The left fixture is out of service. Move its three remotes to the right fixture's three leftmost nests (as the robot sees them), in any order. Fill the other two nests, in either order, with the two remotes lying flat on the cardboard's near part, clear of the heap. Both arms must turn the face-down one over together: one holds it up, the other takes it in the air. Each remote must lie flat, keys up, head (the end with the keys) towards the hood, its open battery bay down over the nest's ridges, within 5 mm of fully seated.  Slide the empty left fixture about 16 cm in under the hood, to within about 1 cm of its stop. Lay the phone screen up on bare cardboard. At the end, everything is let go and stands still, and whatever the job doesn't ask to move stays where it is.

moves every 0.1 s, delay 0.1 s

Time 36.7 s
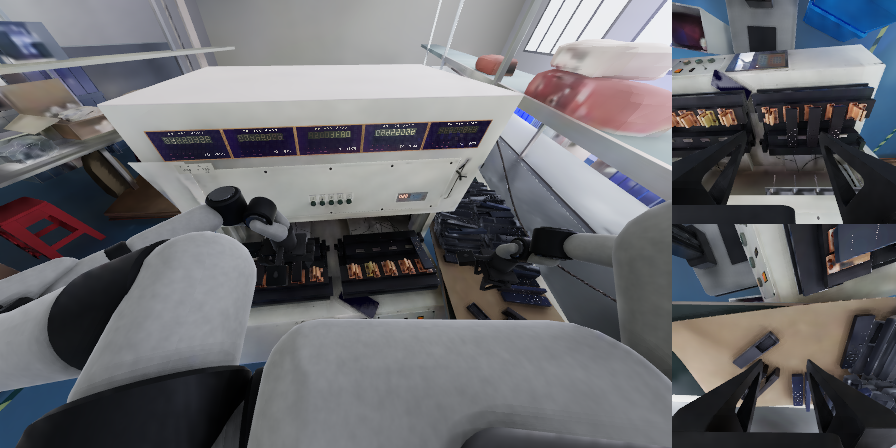C546 R615641324498600496534505594055e618529262 L468615324503600498400503499089e408557264

R511511481500532500500
R512513482499532500500
R511517485499531500500
R513519490500530499500
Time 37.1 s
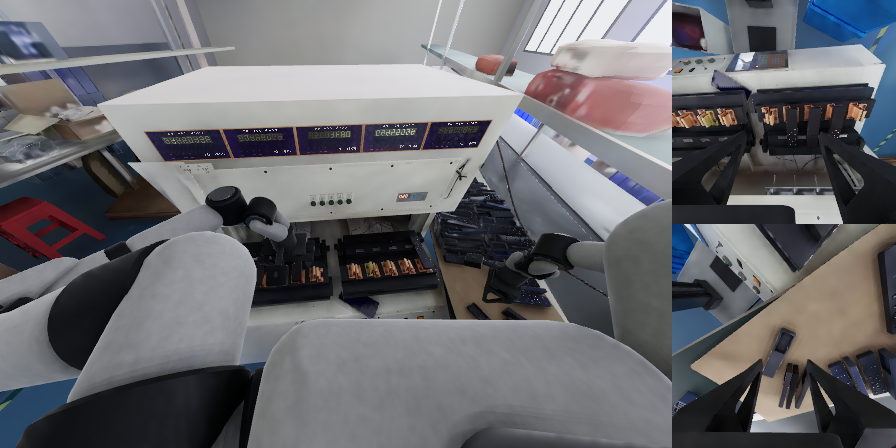C546 R620646316495600496573506568055e618532262 L468615324503600498400503499089e408557264

R505523495500525499500
R502526498499520500500
R500521501500514500500
R500516500500510499500
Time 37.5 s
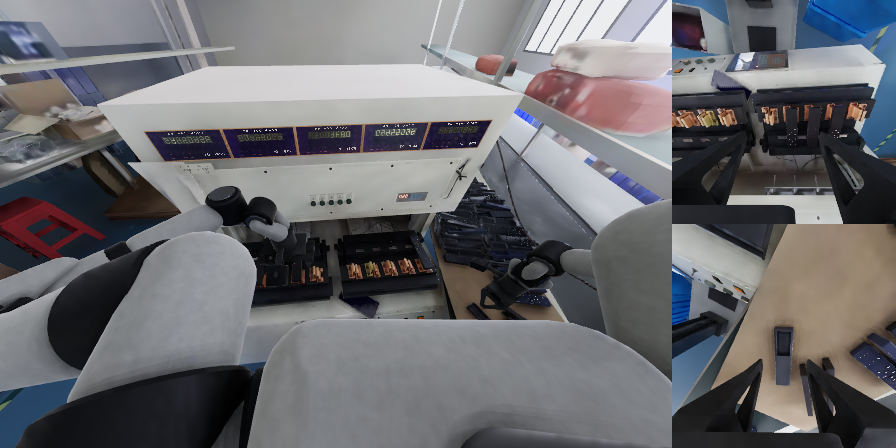C546 R621655314494600497590507544055e618537264 L468615324503600498400503499089e408557264

R501508500500505499500
R502503502
R503500502
R502500502
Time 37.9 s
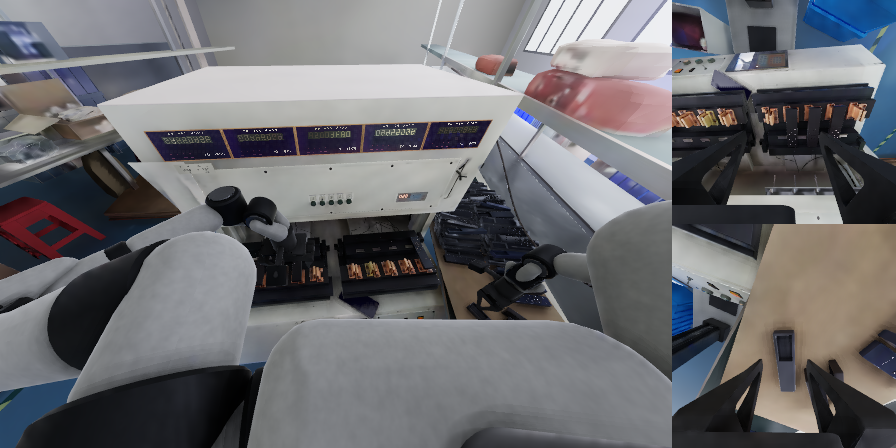C546 R621656314494600497591507540055e618540265 L468615324503600498400503499089e408557264

R502501501
R502501501
R502501501
hold
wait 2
